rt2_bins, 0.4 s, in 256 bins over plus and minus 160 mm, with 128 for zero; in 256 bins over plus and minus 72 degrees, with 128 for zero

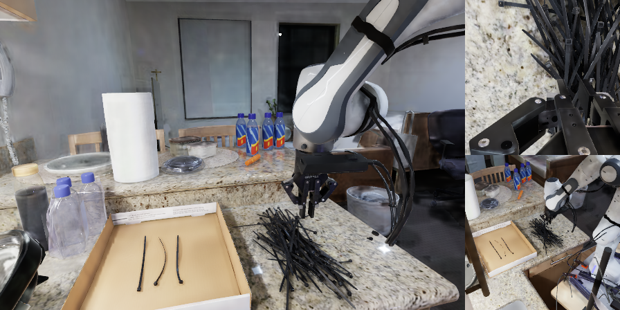R 445 7 101, 9 -4 -100, 35 94 0, 17. Camera 9 422 394, 87 -43 -24, -45 -90 -2

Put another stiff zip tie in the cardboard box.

0 117 132 114 128 128 128 207
